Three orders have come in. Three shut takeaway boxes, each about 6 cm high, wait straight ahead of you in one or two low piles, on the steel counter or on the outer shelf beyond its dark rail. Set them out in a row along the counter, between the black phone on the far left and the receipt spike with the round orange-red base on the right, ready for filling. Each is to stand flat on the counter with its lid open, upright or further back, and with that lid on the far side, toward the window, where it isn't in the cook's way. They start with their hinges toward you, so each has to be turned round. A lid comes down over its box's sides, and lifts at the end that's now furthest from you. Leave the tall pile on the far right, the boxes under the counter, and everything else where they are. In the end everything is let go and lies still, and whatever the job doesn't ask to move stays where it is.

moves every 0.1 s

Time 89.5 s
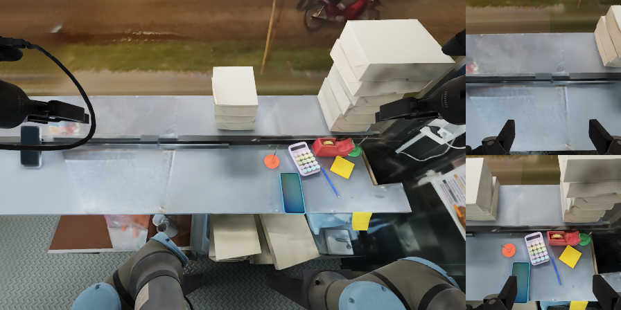C560 R589586322499588547600500501088 L407587322500587549600501500087

R495503508500496501492 L505503507500508501492
R489507517500492502492 L510506515500515502492
R480513531499485503476 L518512528500528505478
R475517539498480504483 L522514536501535506485
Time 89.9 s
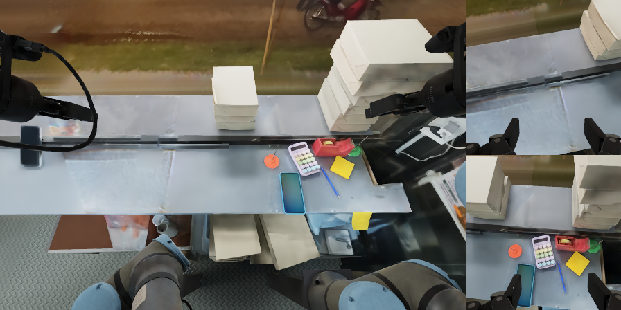C560 R584590329491588546599503514072 L411590329508587548597505476072

R472519545498477505468 L525517540501541507471
R472519545499478505483 L525516540501541506484
R472519544499478505469 L525516540501541507471
R472518544499478505484 L525516540501541507485
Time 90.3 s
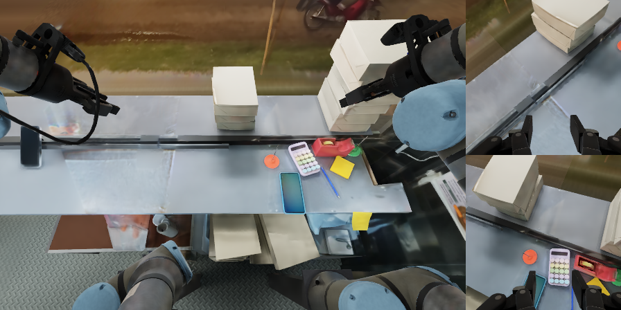C560 R574597346472588539590510542039 L420596343524588541571512431042

R473518544499478505469 L525517540501541507471
R472519544499478505483 L525518540500541506484
R473520544499478505470 L526518540500541506471
R472520544498478505484 L525519539500541507485
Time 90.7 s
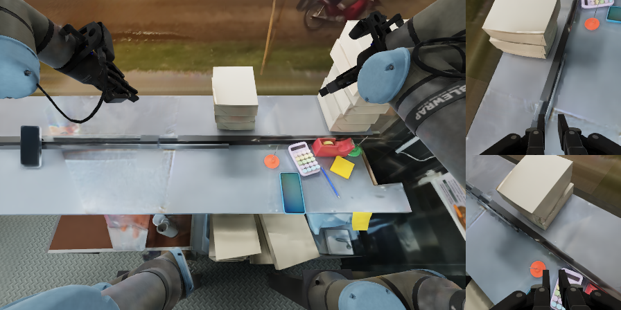C560 R564603360459586529576515563014 L428602356534590527531517407019

R473521543498478505486 L526520540504540504481
R473521543499478505500 L526521542507540499494
R474522543499478505500 L528521544510539494495
R473522543499479505500 L529522545511539492500
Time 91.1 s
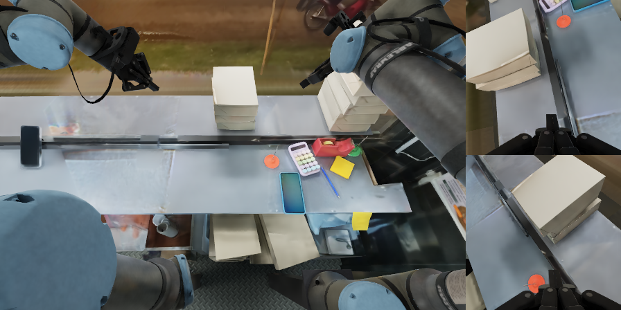C560 R553611378446583512552522583000 L440610374546588513476527407000

R473522542498479504500 L529523544512538492500
R472523542499479505500 L529524545512539491500
R472523542499478505500 L528524545512539491500
R473524542499478505500 L528524545512539491500
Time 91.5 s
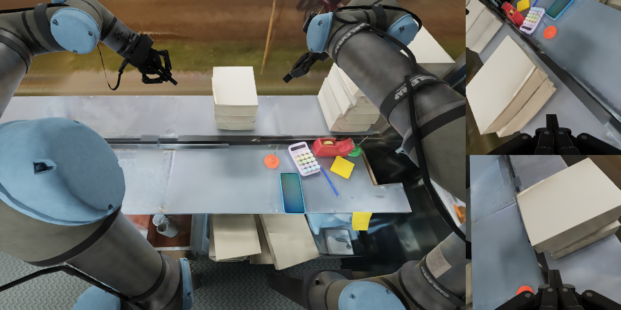C560 R543620394440580495526525593000 L450619390559581500439544434000

R473523542498478504500 L528525544512538492500
R473524542498478505500 L529525544512538491500
R477520534499482504500 L523521536509531493500
R482516526499486503500 L518516528507525494500
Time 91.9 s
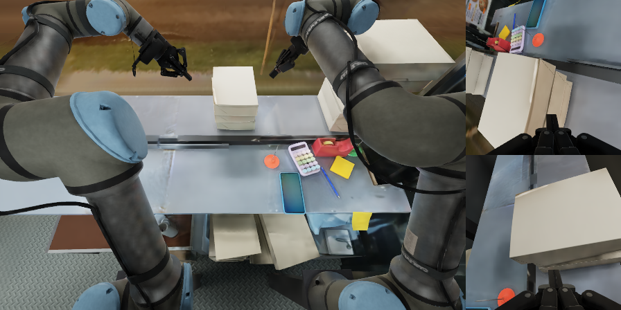C560 R535627408439576478500528596000 L460627405563576483423558473000

R491508513500493501500 L509509514503512498500
R496504506 L504505506501505499500
hold
hold
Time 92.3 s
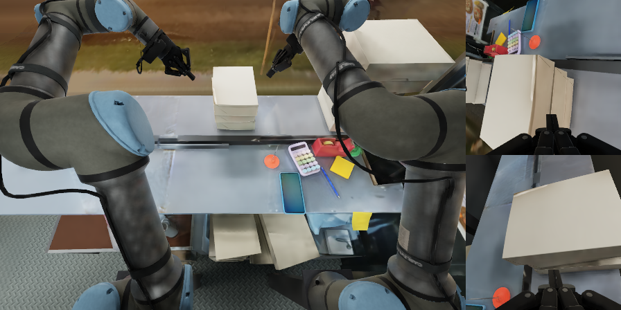C560 R533629410440576476496528596000 L461629407563575480422560480000

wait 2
R500506503 L501507503
R499513506 L503516507
R498527506 L505533506
R497536503 L506544503
R493540500 L516541500
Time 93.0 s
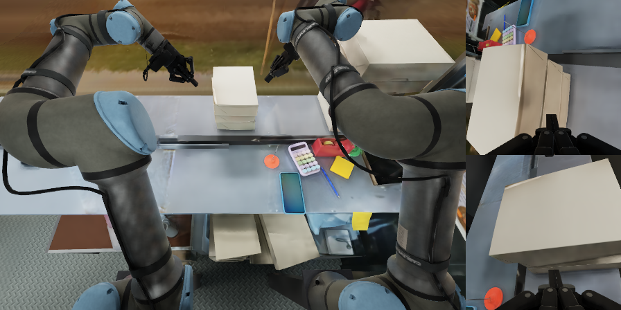C560 R532638412440576476496527596000 L463640409563575480422560480000

R489538499 L526530501
R481525499 L536516501
R476514499 L538509501
R478505499 L532504501
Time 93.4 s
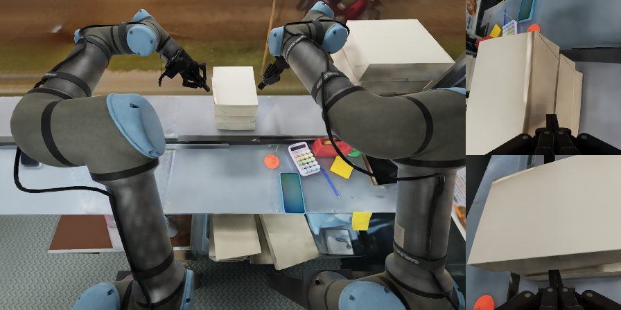C560 R525645412440576476496527596000 L475645410563575480422560480000

R485504499 L523503500
R492503499 L512502500
R494502500 L508501500
R495502500 L506501500
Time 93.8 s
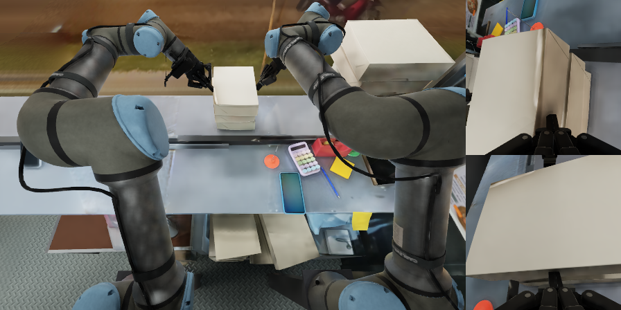C560 R523646412440576476496527596000 L479645410563575480422559480000

R495502500 L506501500
R495502499 L506501499
R495502499 L506501499
R495502499 L506501499
R495501499 L506501499
R495501499 L506501499
R495501499 L506501499
R495491501507500501500 L505491500508501500500
R495481503516500502500 L505480502517501500500
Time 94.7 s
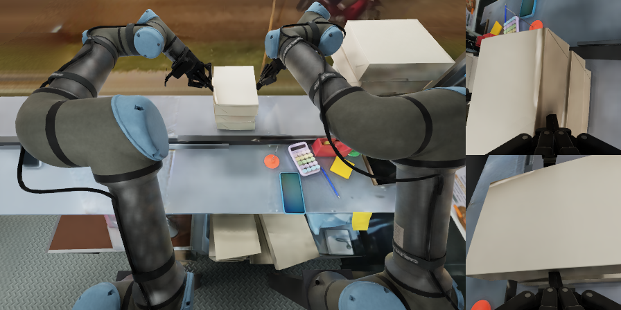C560 R523644412440577480497522597000 L479644410562577484422560483000

R495471502522500502500 L505470501523501500500
R495469501522499502500 L505468501523500500500
R494470498522499501500 L504469499522500500500
R494470497522499501500 L504469498522500500500
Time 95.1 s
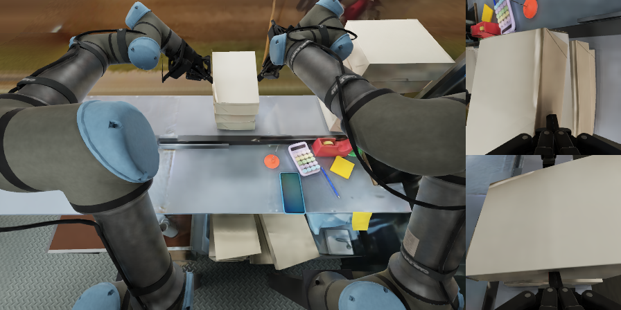C560 R524634413439579503497494600000 L479634411561579507421561501000

R495471495523500501500 L504470495522501500500
R495471494522499502500 L504471493522501500500
R495473491522499502500 L504472491522501500500
R495474490522499502500 L503473490522500500500
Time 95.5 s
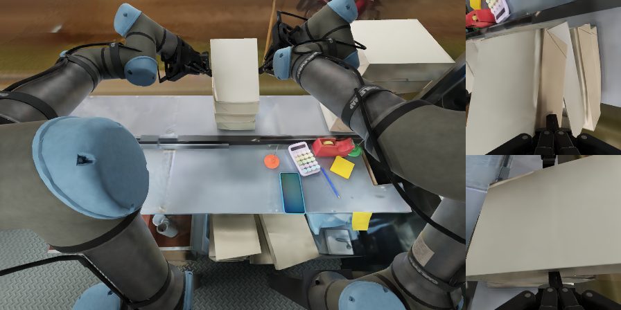C560 R524624411438574525497465594000 L479624409560574529420557519000

R496476488523499501500 L504475488523500500500
R496477487522499501500 L504476487523500500500
R496478486522499501500 L504478485522501500500
R496479484522499502500 L503478484522501500500
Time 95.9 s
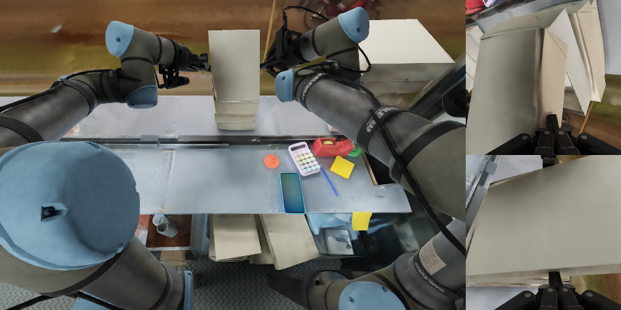C560 R524616406438564546497440580000 L479616405560563549420549534000

R496487489514499501500 L504487489514501500500
R496495494506499501500 L503494495506501500500
R496500499 L503499499
R496500499 L503499498
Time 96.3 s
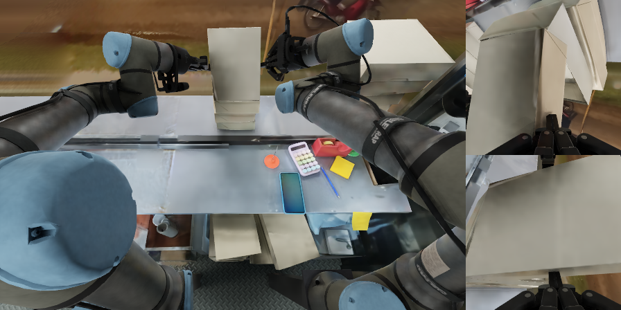C560 R524613405437559551498433574000 L479613403559559554420545538000

R496501498 L503499498
R496501498 L503499499
R496501498 L503499499
R496500499 L503499499
R496500499 L503500498
R496500499 L503500498
R496501499 L503500498
R496501499 L503499499
R496497495504499500500 L503496495504500499500
R497494492508499501500 L503493492509500500500
R497489485516499501500 L503488485516501500500
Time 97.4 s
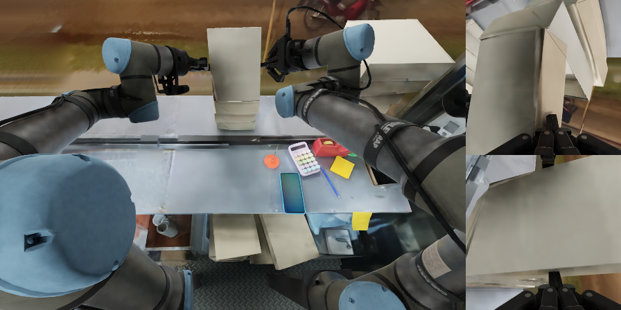C560 R524612403437555555498428569000 L479612401559555559419542541000

R497486482521499501500 L503484482521501501500
R497485478524499501500 L503484477524501500500
R498486477524499501500 L503485477524501500500
R498489475523499501500 L503488475523501500500
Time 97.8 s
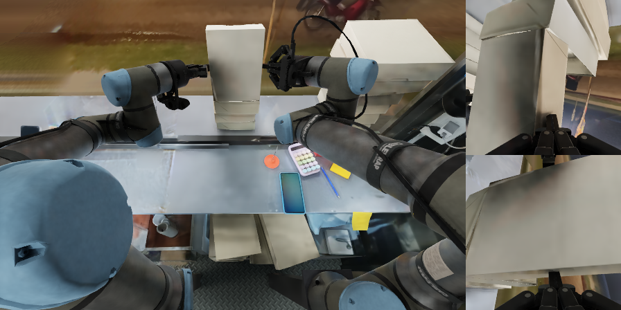C560 R524607396436536569499411545000 L479606394559536572419527552000

R498490475523499501500 L503491476523501501500
R498493475523499501500 L503494475523500501500
R498495475524499501500 L503496475523500501500
R498499479519500500500 L503498478519500500500
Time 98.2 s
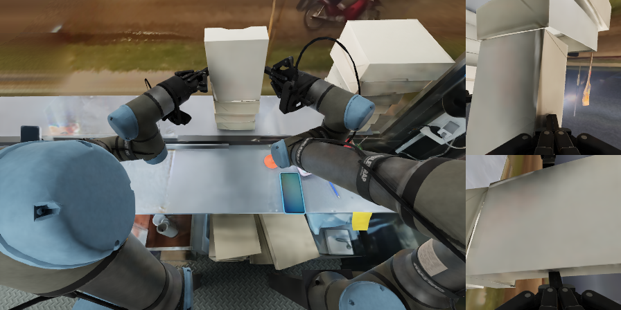C560 R524603387436513576500401516000 L480603385558513580419510558000

R498500483514499500500 L502500483514501500500
R497507492507499500500 L502506492507501500500
R497513498 L501512498
R501512501 L497512500
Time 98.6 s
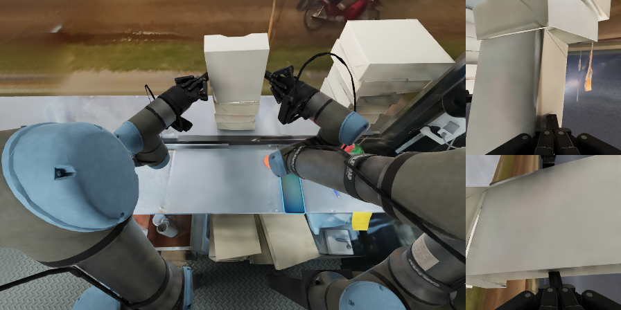C560 R524605384436505577500400507000 L480605382559506581419504558000

R505507500 L494507499
R514503500 L487502498
R520503501 L481501500
R515502501 L485501499
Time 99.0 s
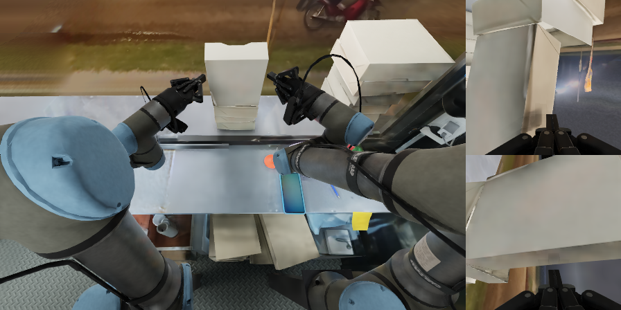C560 R529606384436505576500400507000 L475607382559506580419504559000

R506502500 L494500499
hold
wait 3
R507501500 L488496501
R513501501 L476494503
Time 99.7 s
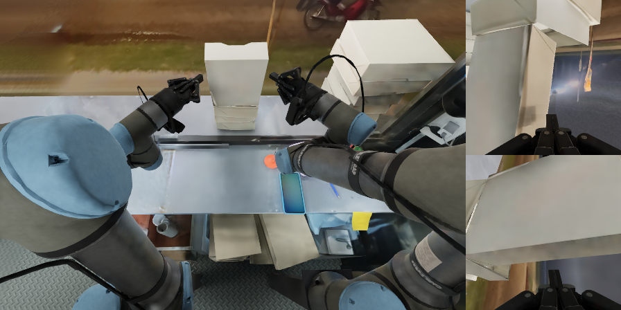C560 R531606384436505576500400507000 L472606382559506580419504559000

R521502496495500500500 L475500511488497504514
R524503492491499500500 L485508517476493508505
R526503485486499501500 L495515522467490511508
R525504483484499501500 L499518524467490511500
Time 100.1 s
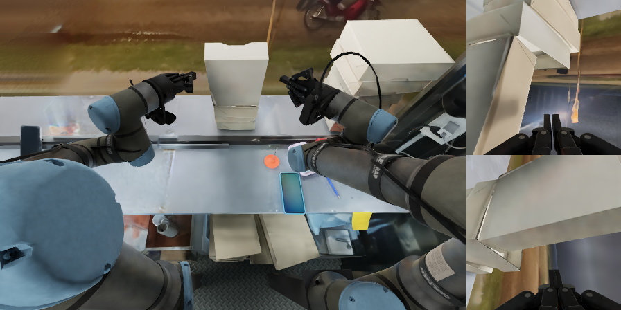C560 R539608381435515574500402519000 L467610389550536579414513549007

R524504481483499501500 L501519526467490511509
R525503481483498501500 L501519526466490511505
R525503481483498501500 L501519526466490511510
R525504480483498501500 L501520526466490510505
